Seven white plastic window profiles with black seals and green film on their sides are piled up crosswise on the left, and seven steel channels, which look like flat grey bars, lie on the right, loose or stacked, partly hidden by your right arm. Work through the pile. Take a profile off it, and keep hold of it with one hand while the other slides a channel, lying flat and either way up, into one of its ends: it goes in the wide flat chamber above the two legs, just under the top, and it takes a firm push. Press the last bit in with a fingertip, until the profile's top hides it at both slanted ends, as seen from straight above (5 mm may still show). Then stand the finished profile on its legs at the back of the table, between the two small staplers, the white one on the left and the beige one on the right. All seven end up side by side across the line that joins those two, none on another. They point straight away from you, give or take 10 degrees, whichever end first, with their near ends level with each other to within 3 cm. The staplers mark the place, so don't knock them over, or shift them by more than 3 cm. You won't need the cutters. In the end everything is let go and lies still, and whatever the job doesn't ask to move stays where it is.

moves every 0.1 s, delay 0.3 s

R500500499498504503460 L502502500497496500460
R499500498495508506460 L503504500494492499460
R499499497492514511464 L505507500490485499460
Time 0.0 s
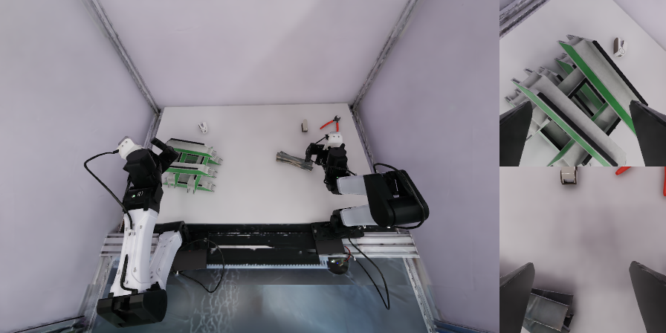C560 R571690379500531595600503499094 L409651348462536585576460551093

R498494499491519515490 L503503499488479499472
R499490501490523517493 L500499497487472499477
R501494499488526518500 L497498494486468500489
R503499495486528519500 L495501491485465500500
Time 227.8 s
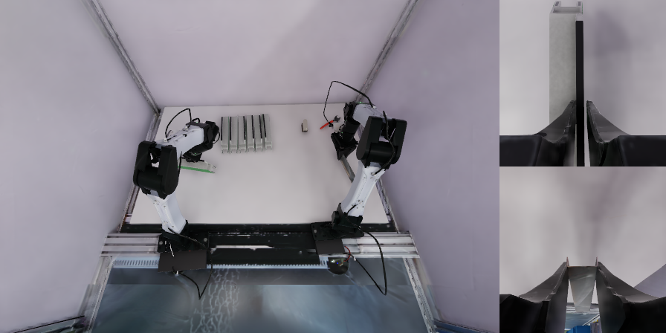C560 R600700375502600493597500522025 L420688367424563515519501598007

R500504499 L500504500
R500504499 L500504499
R500503499 L507503503500507500493
R500503499 L515502506501515500493
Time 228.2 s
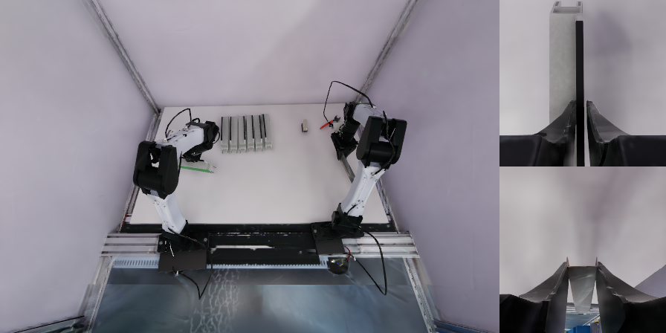C560 R600701375502600493597500522025 L419688367423563515520501598007

R500503499 L524499499501523500493
R500502499 L532492493502529499493
R500502499 L537483489504532498493
R500502499 L538481487505532497493
R500502499 L539485485504532497493
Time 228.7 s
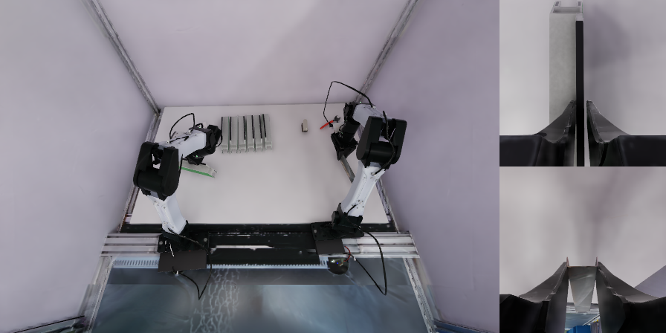C560 R600701375502600493597500522025 L423691366425562522532505595007

L540490483503532497493
L542493483502533496493
L544494483502533495493
L546495482501534494493
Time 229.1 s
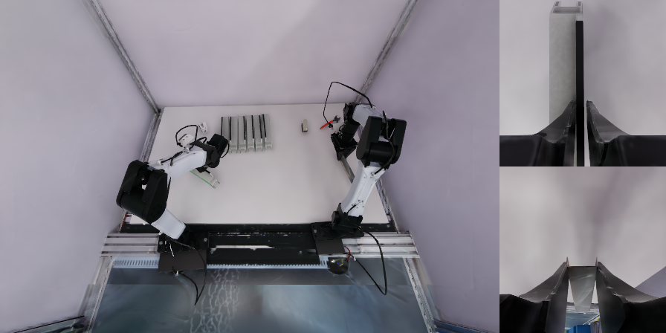C560 R600701375501600492597500522025 L434687358437561548563504577007

L547496481501534494493
L548498480500535493493
L549498479500535493493
L550498479500536492493
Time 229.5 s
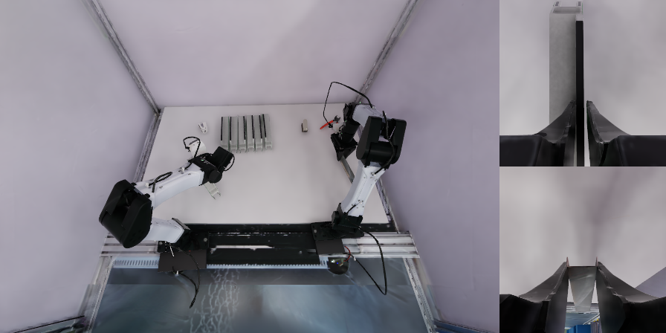C560 R600701375501600492597500522025 L444685350455561566584505554007

L552498478500536492493
L553498477500537492493
L554497476500537492493
L556496474500539492493
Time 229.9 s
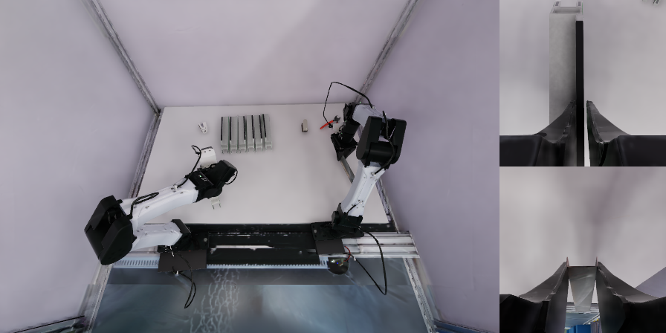C560 R600701375501600492597500522025 L453685343475561575596505528007

L557494473500540491493
R491499500500506500490 L557493472500542491493
R482499499500512501490 L557492472501544491493
R469498498500521501490 L551492475501546491493
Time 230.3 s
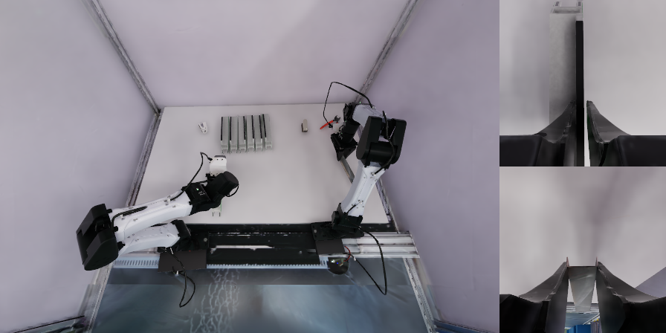C560 R600701375501600492597500522025 L466685334505563578599504490007

R458497498501527502490 L546491477502546491493
R449494499502532502490 L540490481503546490493
R446491500503535503490 L536487483504545489493
R447487502504537503490 L531486487505543489493
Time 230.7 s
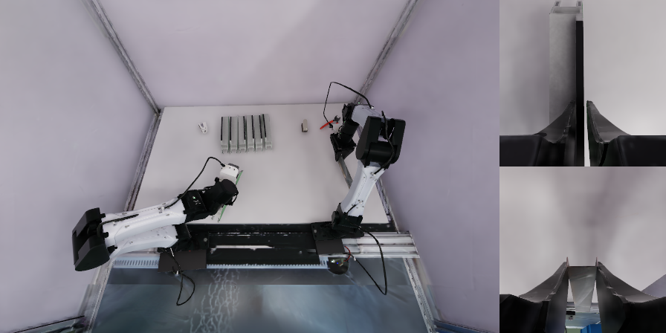C560 R597702374500600491599501512025 L474686328530564571591503459007

R447483503506538502490 L530484488506542488493
R447483504506538502490 L530478498509535486493
R446483504506538502490 L531472506512528483493
R446485505506539503490 L529486504510522484493
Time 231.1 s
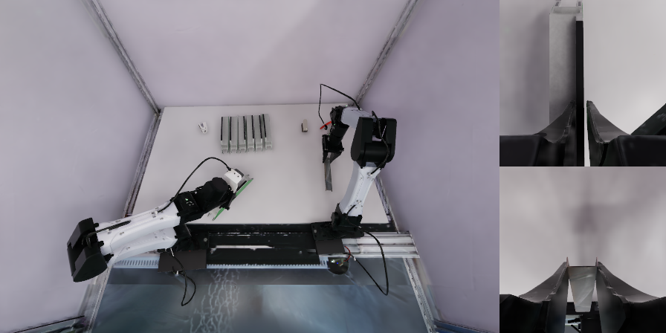C560 R582704372496599489598502483025 L477687324551565557573502432007

R447485504506539503490 L526502499507518487493
R448485505506539503490 L523512494504515490493
R448485506506539503490 L521511494503513490493
R450487506506536503490 L523499498505511488493
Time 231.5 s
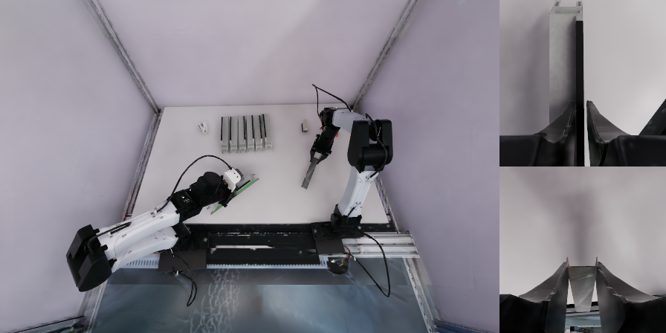C560 R568702371493599492588502452025 L478687326562560550561503421007

R452490504505533503490 L525492501506510486493
R458497500505526503490 L522494500505509487493
R463503497505519503490 L519500497502508489493
R468507494505513502490 L508504494498505495493
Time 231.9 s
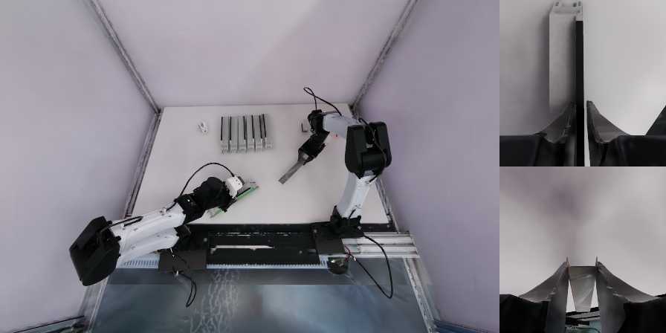C560 R553701370492600497569504427025 L478698324562564545557502418007

R470507495505508502490 L498507491495501500493
R478501501506506502490 L496507489494501501493
R485495506506504503490 L497507489494502500493
R492491509506504502490 L499507489494502500493
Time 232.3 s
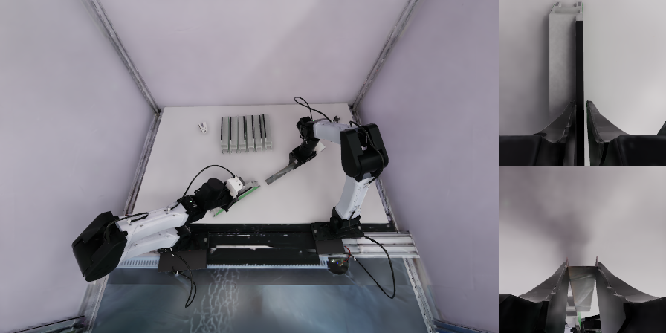C560 R543706366491600497556503417025 L479699325564561547557503418007

R494490508505503502490 L500507490494502500493
R495490506504502502490 L500507490494502500493
R496490505504501502490 L500507490494502500493
R496491504504501501490 L500507490495502500493
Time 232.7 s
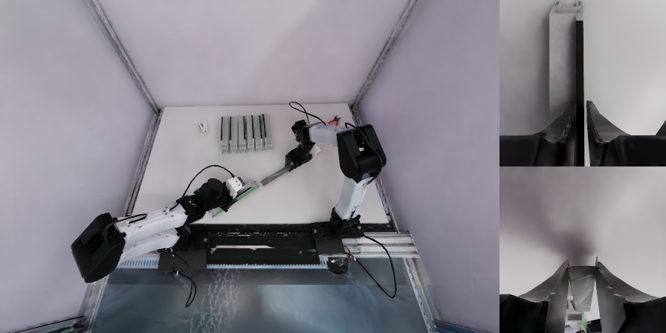C560 R540708365490600500554505416025 L478699325563561547558503418007

R497493503 L500507490495502500493
R498496501 L500506491495502500493
L499506492495502500493
R500502499 L499506492496502500493
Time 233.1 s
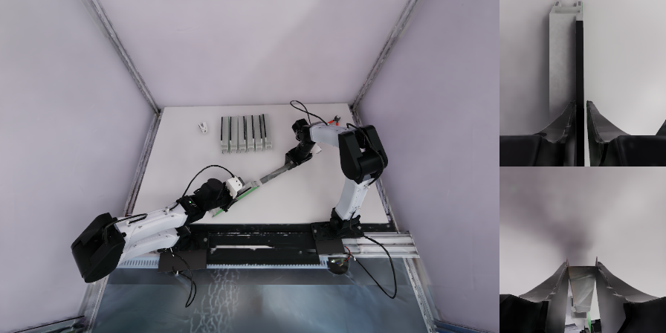C560 R539706367489599503552508415025 L478699325563562547558503418007

R500502499 L500505493496502500493
R501502499 L500505493497502500494
R501502499 L500505494497502500493
R501502499 L500505494497502500493
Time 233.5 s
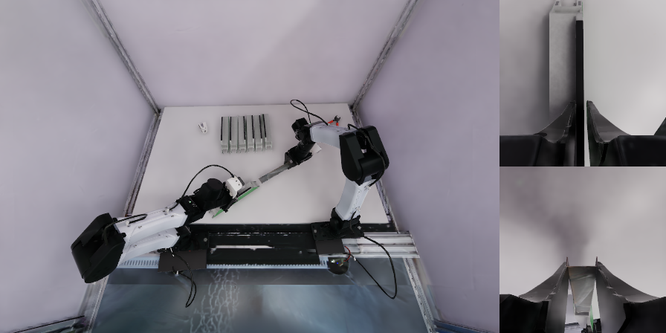C560 R538705367489599504552509415025 L478699325563562547558502419007

L500505494498502500493
L500504495
L500503496
L499504497
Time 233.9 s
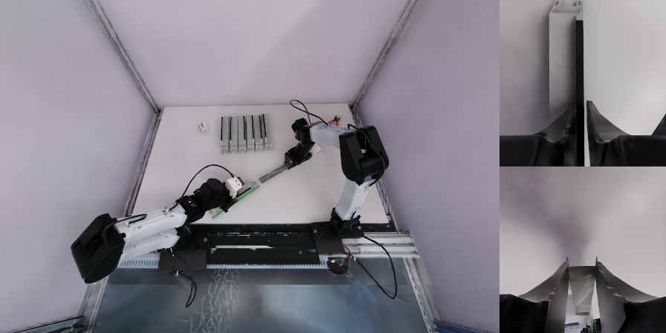C560 R538705367489599504552509415025 L478699324564562546558501418007

L499504497
L499504497
L499504497
L499503498
L499503498
L499503498
L499503498
L499503498
L499503498
L499503498
L499503498
L499503498
R495500498499500501490 L500502499
R490500495499501502490 L500501500
R486500493 L500501500
R484501492499501501490
R483499493499500501490
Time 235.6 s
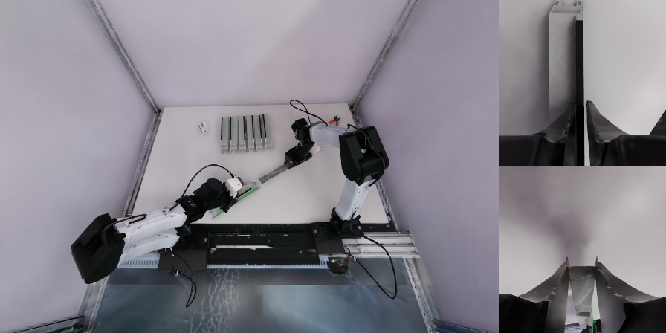C560 R538705366489599504553509415025 L479699324564562545557500418007

R483499494
R488499496
R492499498500502499490
R497500501
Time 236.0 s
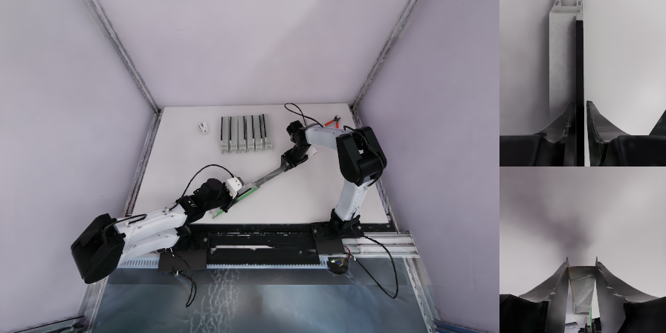C560 R534706364489599503554508416025 L479699324564562545557500418007

R497500500501502498490
R497500500501500498490
R497500500501498498490
R497500500
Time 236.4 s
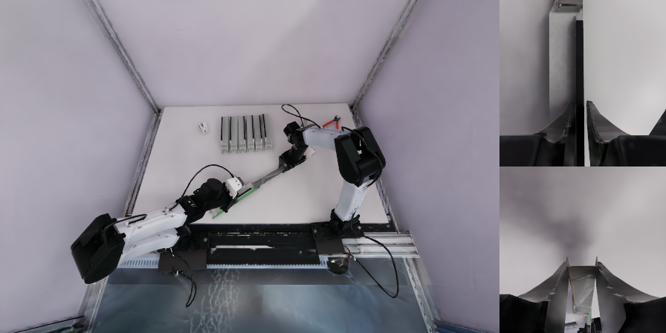C560 R532706363490599503554508416026 L479699324564562545557500418007

R497500500501499499490
R497500500
R497500500
R498500499
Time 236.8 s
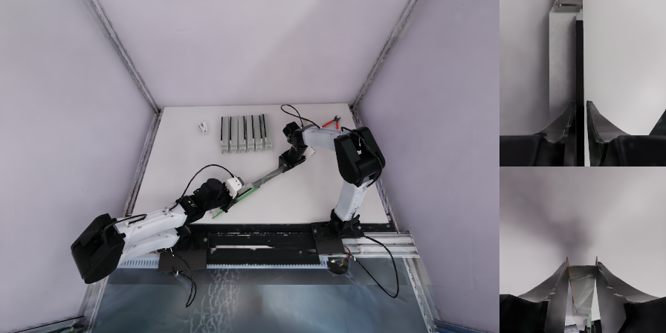C560 R532706363491600503554508416026 L479699324564562545557500418007

R498500499
R498499499
R498499499
R498499499
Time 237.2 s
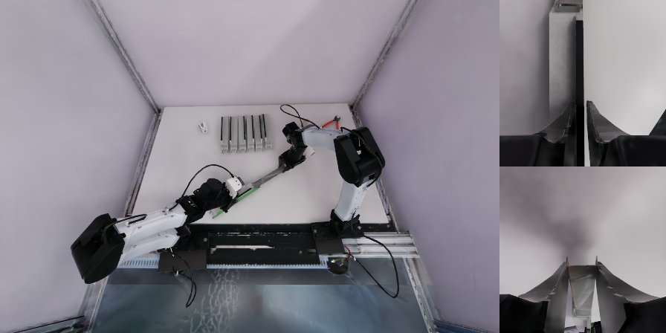C560 R532706363492600504555508417026 L479699324564562545557500418007

R498499499
R498499499
R499499499
R498499499
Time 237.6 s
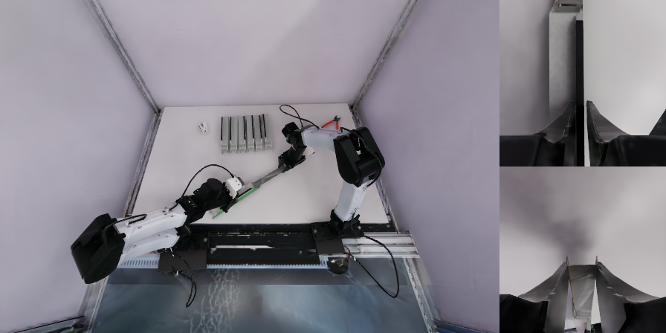C560 R532706363493600505555508417026 L479699324564562545557500418007

R498499499
hold
R500500501
R502500501
R501500501499500502490
R500499500498500503490
R499500500498502503490
R499500501498504502490
R501500503500504501490
R502500503500504500490
R502500504500504500490
R503500503500504500490
R502500503500504500490
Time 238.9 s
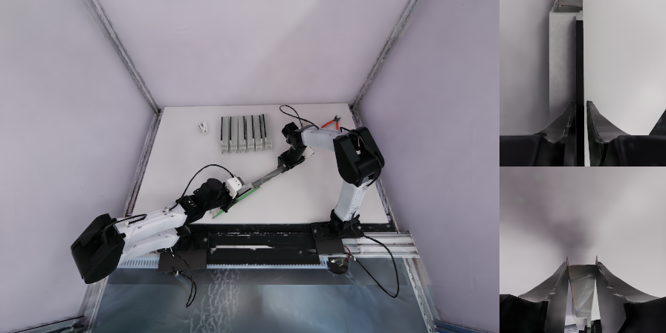C560 R531706362491600503555508417026 L479699324564562545557500418007

R502500503500503500490
R502500504
R502500503
R502500503
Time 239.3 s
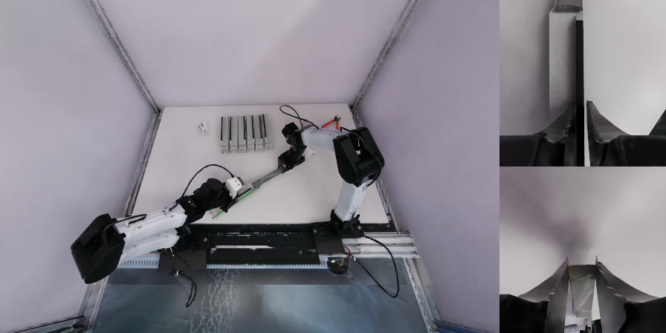C560 R531706362491600503553507416026 L479699324564562545557500418007

R502499503
R501499503
R500499502
R500499502
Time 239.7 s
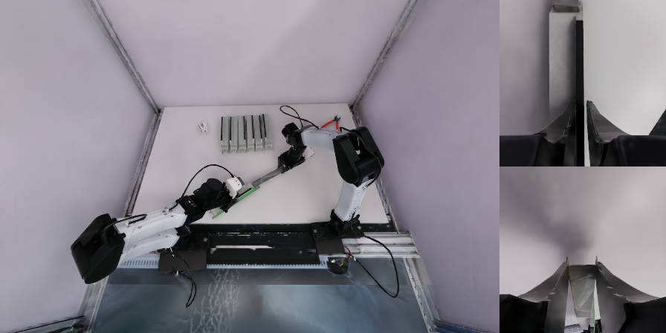C560 R531706363491600503552507415026 L479699324565562545557500418007

R500499502
R500499502
R501499502
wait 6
R499500500
R499500500500501500490
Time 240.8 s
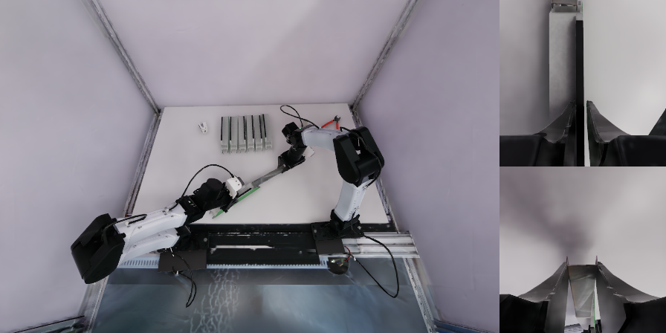C560 R531706363490599503552508415026 L479699324565562545557500418007

R499501499
R498501499501501499490
R498501499
R499502498501500497490
R500502498501499497490
R501502497501497496490
R501502497501498496490
R500502497501498496490
R500502497501499497490
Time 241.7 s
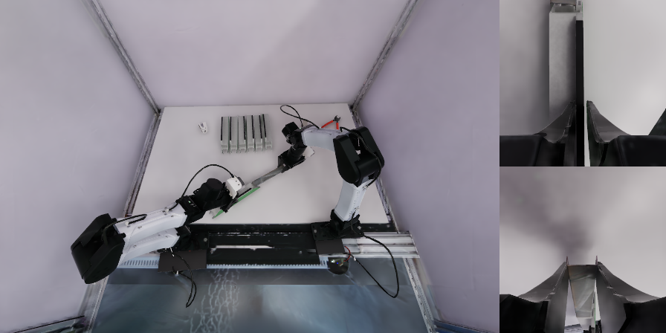C560 R531706363491600504552508415026 L479699324565562545557500418007

R499502497501499497490
R500501497
R501501498
R501501499
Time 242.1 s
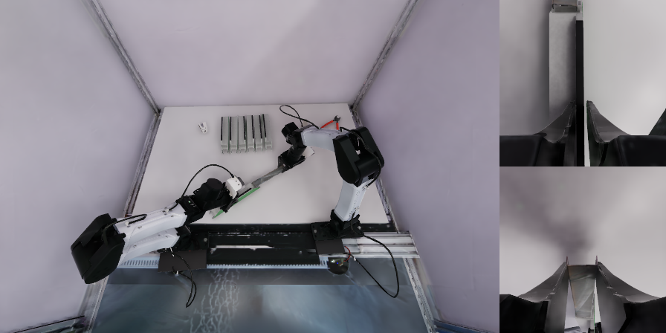C560 R531706363492600504553508416026 L479699324565562545557500418007

R502501499
R502501499
R502501499
R502501499
R502501499
R502501499
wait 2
R502501499
R500500499499500498490
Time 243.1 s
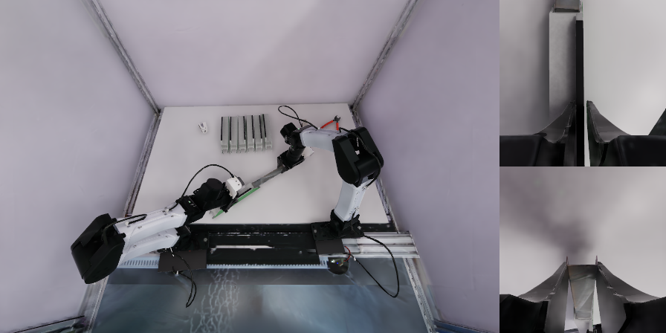C560 R530707363493600505554508416026 L479699324565562545557500418007

R498499498499500497490
R497497498499499495490
R495496500499499495490
R494496499498499495490
R494498499497499495490
R494499498496499495490
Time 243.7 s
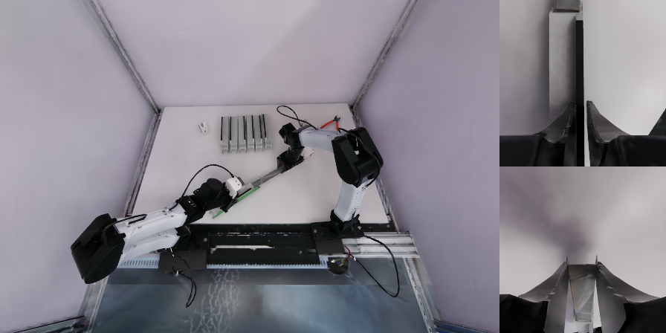C560 R530706363496600506554507416026 L479699324565562545557500418007

R493499498496499496490
R489500494496500496490
R485500491497500497490
R479500485497500499490
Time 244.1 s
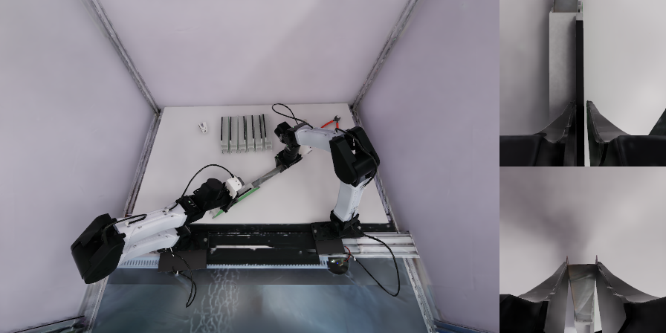C560 R529705363502600506556503417026 L479699324565562545557500418007

R474501482
R471501481497501501490
R469501480497502501490
R470501480497502501490
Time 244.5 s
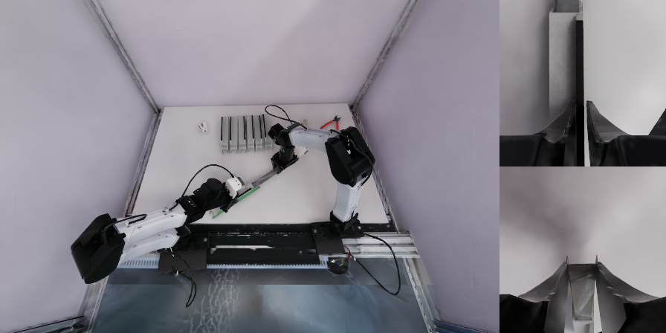C560 R524704360506600505557501418026 L479699324565562545557500418007

R471500481497502501490
R476500485495502503490
R478501487494501505490
R482501490494501506490
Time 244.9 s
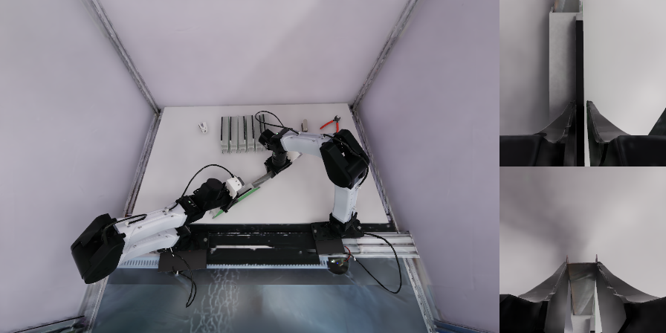C560 R518704355509599507557501418026 L479699324565562545557500418007

R484500493494501506490
R494502500493500508514
R504504507492500510513
R518507516490500513512
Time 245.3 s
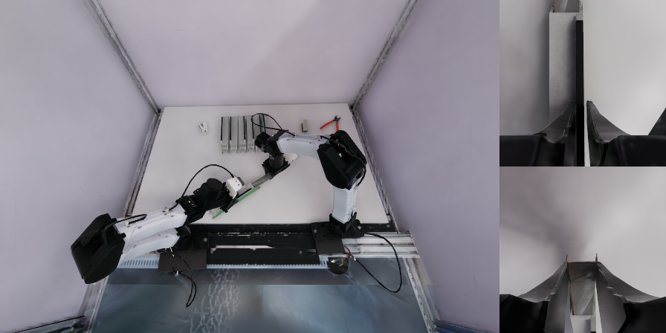C560 R516705354511599508556500417026 L479699324565562545557500418007

R534509526490500513500
R538511524490498512500
R532510519492496511500
R516508506493494509500
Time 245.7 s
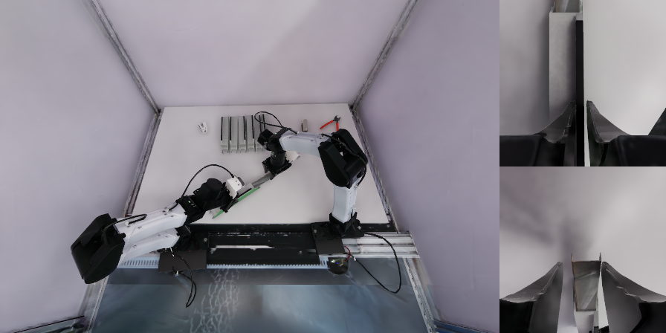C560 R520705358503600502553500415037 L479699324565562545557500418007

R505506498495493507500
R499504495496494505500
R499504495497496505500
R499504496497497504500
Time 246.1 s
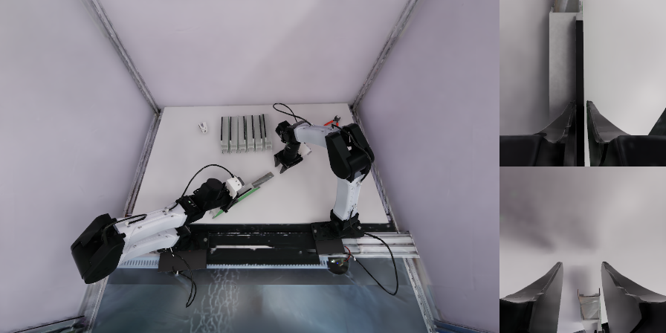C560 R529707363498600497552499415037 L479699324565562545557500418007

R500504496497498504500
R500503496497498503500
R501502498
hold
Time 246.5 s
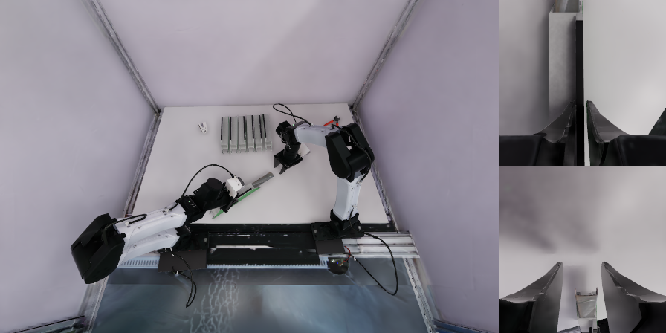C560 R528707363496600496555499417037 L479699324565562545557500418007

R502500501
hold
hold
hold
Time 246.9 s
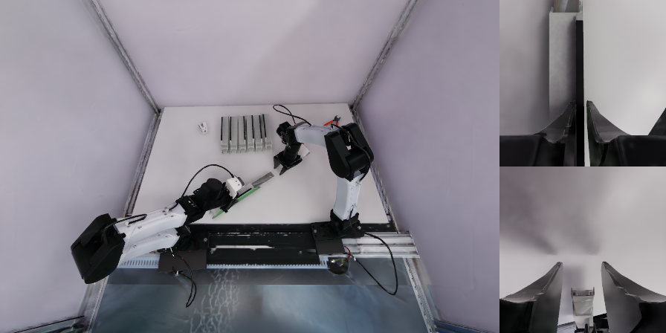C560 R528708362493600494557499418037 L479699324565562545557500418007

R497501498500501499462
R494502495500501499462
R490502493500501499476
R488503491
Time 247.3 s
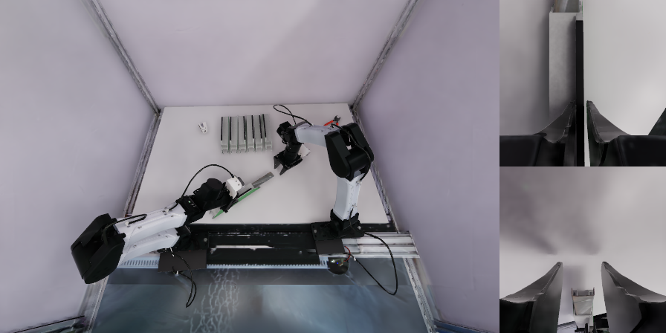C560 R528708362493600494557499418031 L479699324565562545557500418007

R483502488
R480501487
R477498485499501502500
R474495483497501505500
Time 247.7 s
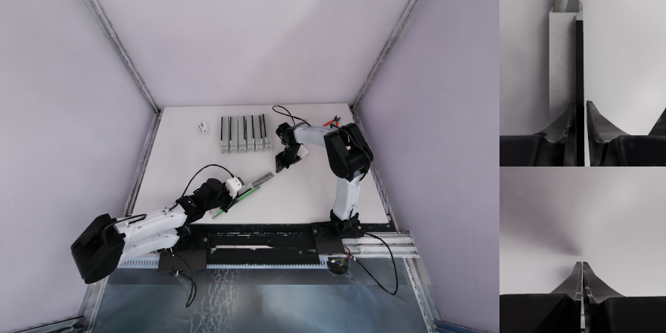C560 R526708361493600493557498418000 L479699324565562545557500418007

R472492481495501507500
R470490479494501509500
R467491478495500508500
R462491475496500507500
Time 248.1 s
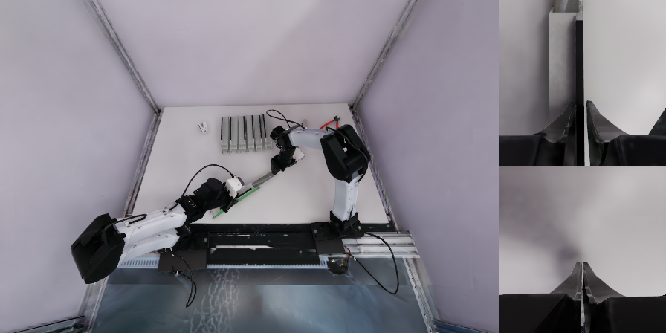C560 R521708357492599492557498418000 L479699324565562545557500418007

R461492475497500506500
R461492476498500506500
R462492478498501506500
R462493479499501505500
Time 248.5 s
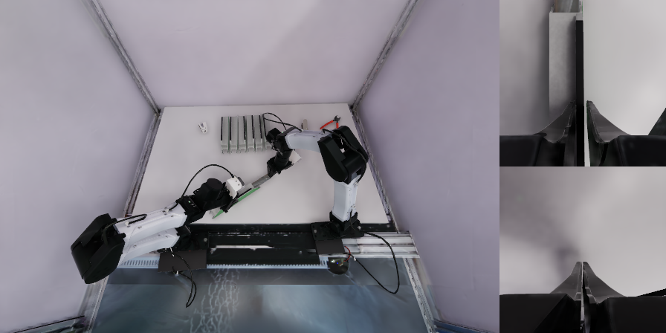C560 R516708353490599490557497418000 L479699324565562545557500418007

R462493479499501505500
R461493480499501505500
R460492481499501505500
R459492482499501505500
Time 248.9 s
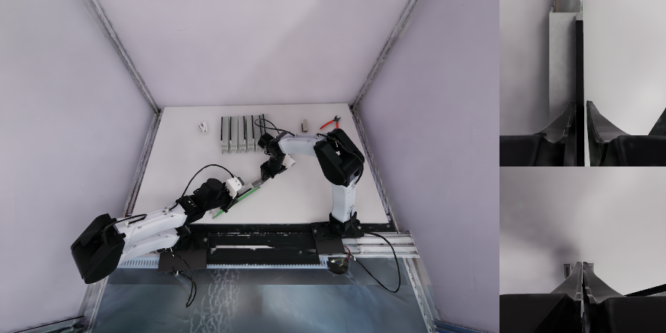C560 R508708347489599490558498419000 L479699324565562545557500418007

R464490486499501507500
R469489489498501508500
R492491502501501503500
R514494515505502495500
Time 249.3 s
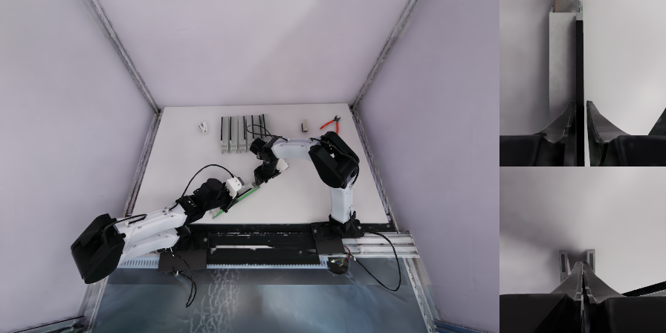C560 R502709343491599490557497418000 L479699324565562545557500418007

R519491519505501496500
R522489520505501496500
R517489517504500498538
R510488509504499499538
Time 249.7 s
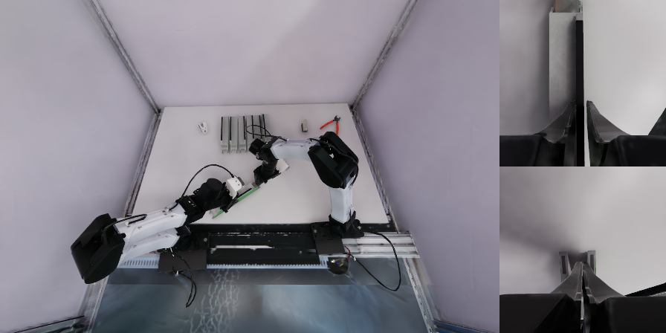C560 R503709344492599491556497417000 L479699324565562545557500418007

R503488503504498500531
R501488502503499500500
R501488502503499500500
R501488502503499500500
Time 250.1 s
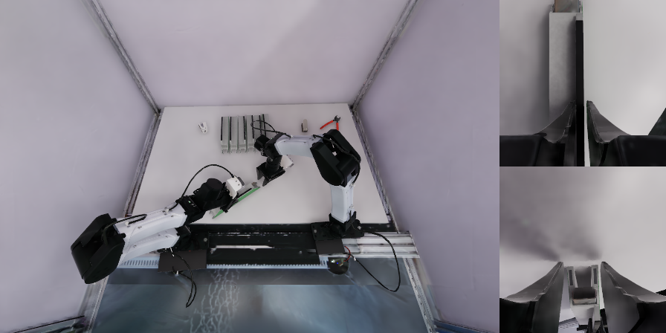C560 R507709348494599492555497417036 L479699324565562545557500418007

R500489502503499500500
R500492502
R499496501
hold
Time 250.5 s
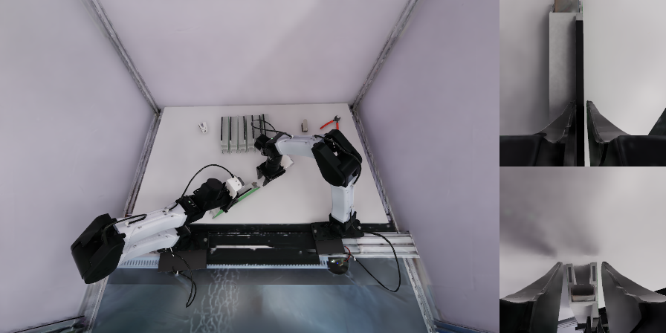C560 R508708348493600493556498417037 L479699324565562545557500418007

R498500502
R498500502
R498500502
hold
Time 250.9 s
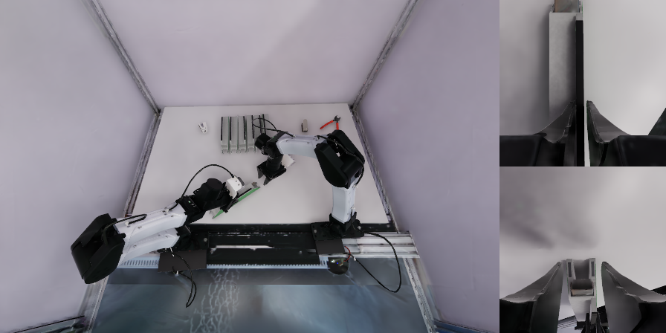C560 R508706348494600494556498417037 L479699324565562545557500418007

hold
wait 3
R496500497498500501462
R493499494497500503462
R488499490497500503476
